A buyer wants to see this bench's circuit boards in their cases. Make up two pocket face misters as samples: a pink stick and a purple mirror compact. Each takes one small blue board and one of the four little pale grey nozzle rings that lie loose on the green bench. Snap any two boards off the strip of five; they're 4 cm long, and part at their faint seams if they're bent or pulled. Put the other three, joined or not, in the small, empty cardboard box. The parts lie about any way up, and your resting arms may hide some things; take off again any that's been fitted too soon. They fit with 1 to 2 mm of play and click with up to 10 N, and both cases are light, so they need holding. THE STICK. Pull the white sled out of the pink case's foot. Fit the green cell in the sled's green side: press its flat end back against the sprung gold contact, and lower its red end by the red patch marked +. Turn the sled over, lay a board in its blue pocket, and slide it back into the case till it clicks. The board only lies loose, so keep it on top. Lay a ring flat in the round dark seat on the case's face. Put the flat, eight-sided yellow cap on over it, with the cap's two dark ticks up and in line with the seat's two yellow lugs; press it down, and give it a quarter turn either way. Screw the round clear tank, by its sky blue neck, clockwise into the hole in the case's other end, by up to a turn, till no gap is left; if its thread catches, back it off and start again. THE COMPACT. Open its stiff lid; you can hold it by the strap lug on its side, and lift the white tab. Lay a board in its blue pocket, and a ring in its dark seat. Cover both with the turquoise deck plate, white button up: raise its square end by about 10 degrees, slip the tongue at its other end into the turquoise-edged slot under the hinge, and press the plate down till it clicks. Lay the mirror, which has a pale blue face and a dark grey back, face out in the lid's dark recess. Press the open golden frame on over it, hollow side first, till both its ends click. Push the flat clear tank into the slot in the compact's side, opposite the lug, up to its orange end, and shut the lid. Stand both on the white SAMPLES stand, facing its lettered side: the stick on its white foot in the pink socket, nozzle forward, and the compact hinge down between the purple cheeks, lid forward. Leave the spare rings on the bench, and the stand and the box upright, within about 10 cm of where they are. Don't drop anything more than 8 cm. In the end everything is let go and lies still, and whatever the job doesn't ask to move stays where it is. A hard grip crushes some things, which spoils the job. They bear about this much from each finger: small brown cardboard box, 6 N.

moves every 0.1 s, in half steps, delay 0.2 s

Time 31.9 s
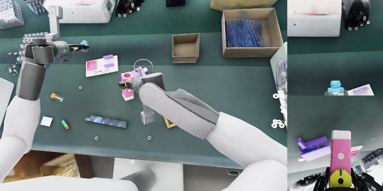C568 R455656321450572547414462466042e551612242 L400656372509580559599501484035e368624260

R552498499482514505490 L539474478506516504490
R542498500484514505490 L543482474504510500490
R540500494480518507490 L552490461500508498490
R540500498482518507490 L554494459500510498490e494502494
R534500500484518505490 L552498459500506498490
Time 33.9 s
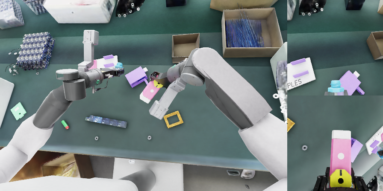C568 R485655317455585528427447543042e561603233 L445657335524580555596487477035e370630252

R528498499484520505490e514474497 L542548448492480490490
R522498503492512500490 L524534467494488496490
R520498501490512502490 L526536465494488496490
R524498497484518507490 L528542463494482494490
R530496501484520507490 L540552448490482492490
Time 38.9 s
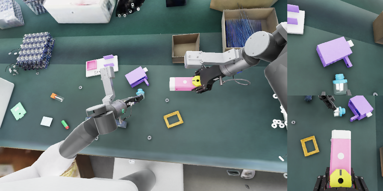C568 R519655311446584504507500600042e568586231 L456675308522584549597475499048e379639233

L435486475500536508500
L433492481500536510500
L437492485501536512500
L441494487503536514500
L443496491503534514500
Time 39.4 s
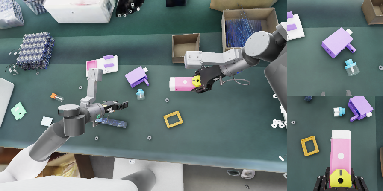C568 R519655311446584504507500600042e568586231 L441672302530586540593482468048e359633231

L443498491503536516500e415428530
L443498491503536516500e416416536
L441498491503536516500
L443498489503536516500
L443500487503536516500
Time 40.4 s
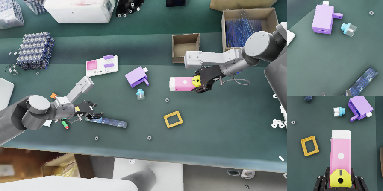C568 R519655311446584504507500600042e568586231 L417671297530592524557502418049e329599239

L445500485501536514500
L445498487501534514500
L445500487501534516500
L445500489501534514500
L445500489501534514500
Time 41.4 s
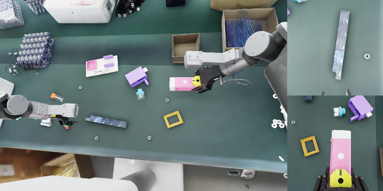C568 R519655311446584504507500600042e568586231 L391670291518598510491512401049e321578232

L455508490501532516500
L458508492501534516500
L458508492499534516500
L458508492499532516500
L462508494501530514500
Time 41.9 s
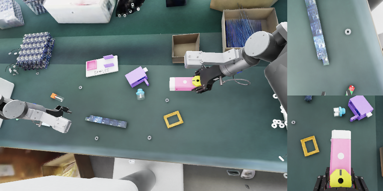C568 R519655311446584504507500600042e568586231 L379672289507600507458509410049e321576230

L468506492501526512500
L472506491500520510500
L484504493498510506500
L488504493498508504500
L488506495500512506500
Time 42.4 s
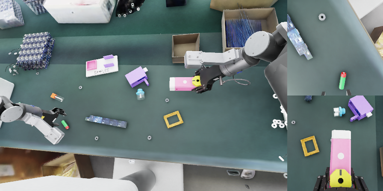C568 R519655311446584504507500600042e568586231 L371673288497600508437505422049e320575228

L484506495500512506500
L486506491498512506500
L490504492498506504500
L492504492498506502500
L490504492498508504500
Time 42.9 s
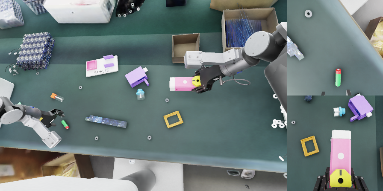C568 R519655311446584504507500600042e568586231 L368673288493599509430502429049e320575228

L492504494
L498504494
L500504496
L500504496
L500502496
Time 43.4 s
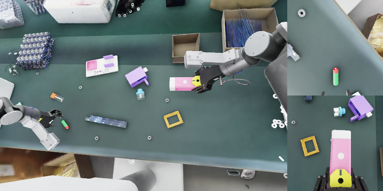C568 R519655311446584504507500600042e568586231 L366674287492599509427500432049e320574228

L500502496
hold
hold
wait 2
L502504498500500500482
L504510496500500500482
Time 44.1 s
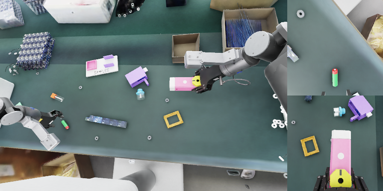C568 R519655311446584504507500600042e568586231 L366674287492599508427500432049e320575228

L506512494500500500488
L506508496
L506508496
L506512496
L506514494
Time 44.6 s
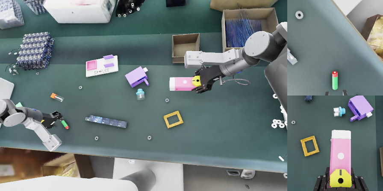C568 R519655311446584504507500600042e568586231 L367676286491599509427500431032e320575228

L506514494
L504514494
L504514494
L504514494
L504510496
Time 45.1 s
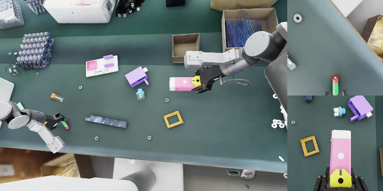C568 R519655311446584504507500600042e568586231 L368679285491599509427500432032e321576229

L502510498
L500512500
L500516500
L500516500
L500516498
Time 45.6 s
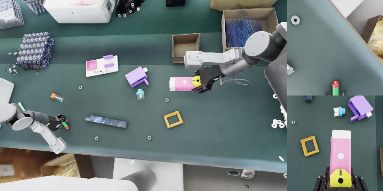C568 R519655311446584504507500600042e568586231 L369682284492599509427500432032e321578230

L498514500
L498514500
L498508500
hold
hold
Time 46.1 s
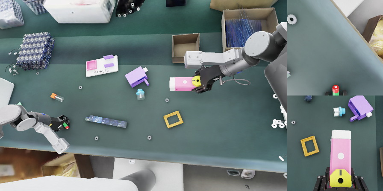C568 R519655311446584504507500600042e568586231 L369686284492599508427500432032e321579231

hold
L500500502500500500474
L500500502500500500474
L500500500500500500485
L500500500500500500493
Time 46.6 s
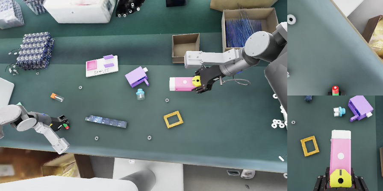C568 R519655311446584504507500600042e568586231 L369686284491599508427500432017e321579231

L500500500500500500493
L500500500500500500493
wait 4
L500492500
L502484500
L516470503500506498490
L528462507502512498490
L549466510502522500490
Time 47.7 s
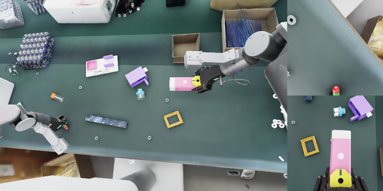C568 R519655311446584504507500600042e568586231 L369684283491599508427499432013e321579231

L565470509502532500490
L550482508502522498490
L548488508502520498490
L562490507500530500490
L558490507500526498490
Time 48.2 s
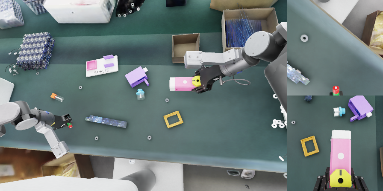C568 R519655311446584504507500600042e568586231 L380678284493599510415499447013e322581235

L558492507502524498490
L567494509502530500490
L558496505500526498490
L556498505500526498490e522508547
L562500507502532500490e531508557
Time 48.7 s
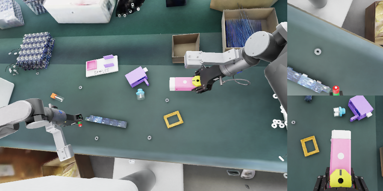C568 R519655311446584504507500600042e568586231 L395676285496599511405500469013e327587245

L556498507502526500490
L554498505500526500490
L564500505500532500490
L554500505500524500490e535494552
L556500505500524500490e541486556
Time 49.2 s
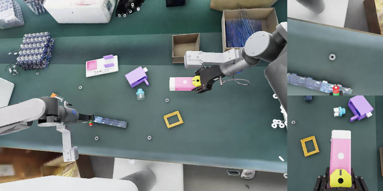C568 R519655311446584504507500600042e568586231 L411676286499599512400500496013e335590257

L563498511502532500490
L554498507502526500490
L554500507502524500490e546484550
L564500507500532500490e559476559
L550498508502526502490
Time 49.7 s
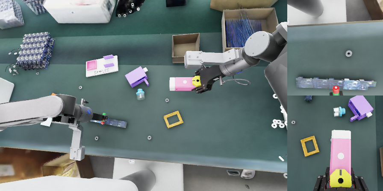C568 R519655311446584504507500600042e568586231 L423677287502599512401500516013e344590268

L552500507502524502490
L564502505500532500490e564476547
L554500505500526498490e558466541
L549500512502526502490
L561506509502530502490
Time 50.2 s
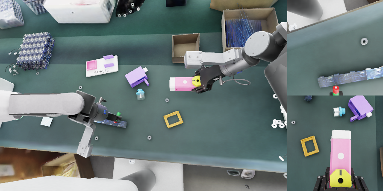C568 R519655311446584504507500600042e568586231 L439677288506599510408501540013e358586279

L554506505502524500490
L548508504500522500490e557482523
L550512504500524500490e561480521
L547508510502524502490
L524506507500512502490
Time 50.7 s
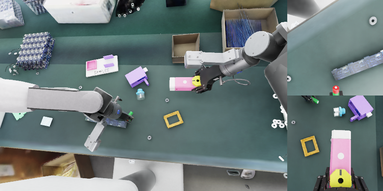C568 R519655311446584504507500600042e568586231 L452679289508599509420501560013e371583286

L520508503500508500490
L520514501500510500490
L520514499500510500490
L516512499500508500490
L512510499
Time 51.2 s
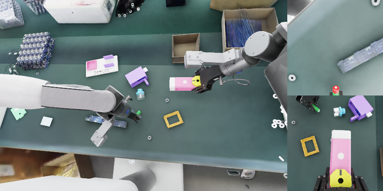C568 R519655311446584504507500600042e568586231 L459681290508599509427500569013e380583288

L508512500500504502490
L504514500
L504514498
L502510498
L500508498
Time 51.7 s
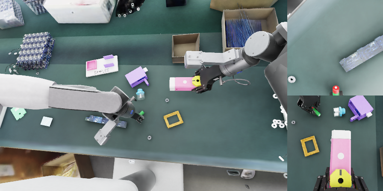C568 R519655311446584504507500600042e568586231 L461684290508599509430500571013e383585288

L500506500
hold
hold
hold
hold
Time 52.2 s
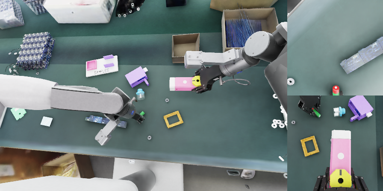C568 R519655311446584504507500600042e568586231 L461686290508599508430500572013e384586288

R486500503 L500500500500502498540
R474500505500496500490 L500500500500502500540
R466500508500494500490 L498498498500500500540
R464500508 L500496498500500500520
R464498506500496500490 L498486500500500500507
R464498506500494500490e493492522 L498474500
R466500508e493488522 L498462504498498492500
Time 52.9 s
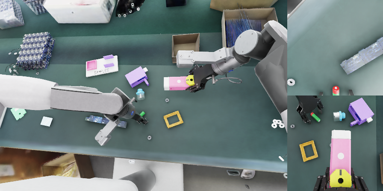C568 R513655313446584502505500600042e567587234 L461685289508599508430500572059e383585288

R468498510500494500490 L496458508495496486500
R466496508500494500490 L489462517493492478500
R466498508 L489468519491488472500
R466500508500496500490 L483476523489486471500
R464500508500494500490 L485480523486486469500
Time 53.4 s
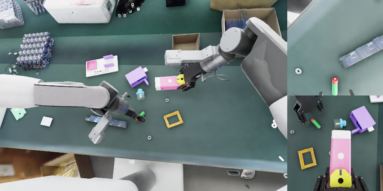C568 R505655314446584500501501600042e565587239 L460677291520598504428511569059e373582286

R466500508e491490524 L481480525486484469500
R468500508500496500490e491486522 L481480525486484467500
R470498507502494498490 L481482523486484467500
R466498510 L481484525486484469500
R466500508500496500490 L481482527486484469500
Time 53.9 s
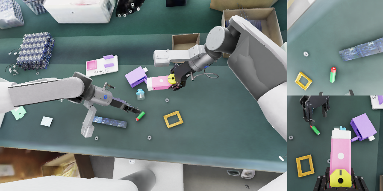C568 R497655316446584498497501600042e563586244 L457672296547588497428541556059e355584278

R466500506500494500490 L481482527486484469500
R468500508 L479484529488484469500
R468500508500496500490e485486527 L479484527488484469500
R468500510e485484529 L479484527486484469500
R471498511500494498490 L481484527486484469500
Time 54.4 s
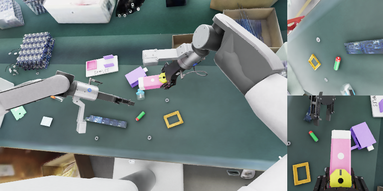C568 R488655317446584496493501600042e559587249 L453666302574567494440570539059e344588269

R468498510 L481486527486484469500
R466500508500496500490 L479486525486484469500
R468500508 L479486527487484471500
R468500510500496500490 L481484527486484469500
R468500510500494500490e479486527 L481484525486484469500e499532482
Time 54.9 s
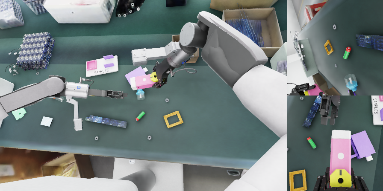C568 R481655319446584494490501599042e556585255 L450661307590544498457587524059e341591264

R466500508e479484527 L481486525486484469500e501534484
R472498509502496498490 L483486523487486471500
R474498507 L487490519489490477500
R480500507 L489490515491492480500
R490500504 L494496508495494488500
